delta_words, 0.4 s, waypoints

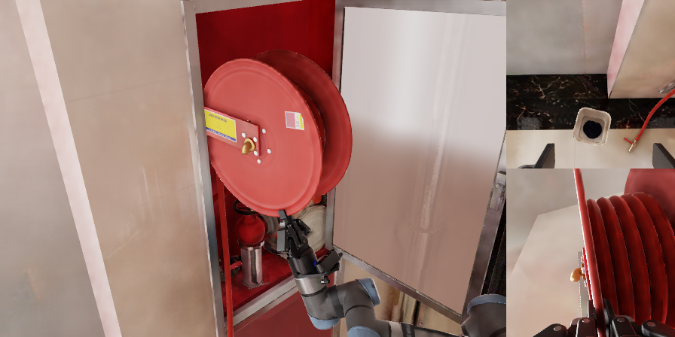R 58 602 949, -33 -89 32, 60 7 80, 11. L -314 1030 587, -28 89 35, 78 0 62, 87. Camera 2069, -2 44 90, 100 4 0

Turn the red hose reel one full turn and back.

R left 87 down 28 away 84 tipaway 2 tipleft 2 close 3 L open 1
